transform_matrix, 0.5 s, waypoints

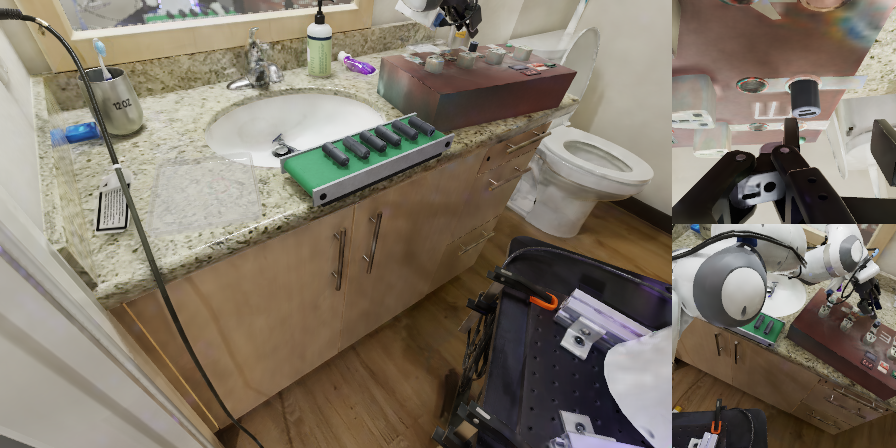R 669 436 143, 61 -40 -68, 59 80 6, 47. Camera -309 314 354, 65 30 -70, 45 -89 4
matrix: -0.525 0.593 0.611 0.669 0.445 0.803 -0.397 0.436 -0.726 0.063 -0.685 0.143; gripper: 0.047

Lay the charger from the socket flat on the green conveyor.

matrix: -0.581 0.551 0.599 0.676 0.381 0.834 -0.398 0.413 -0.719 -0.003 -0.695 0.112; gripper: 0.046
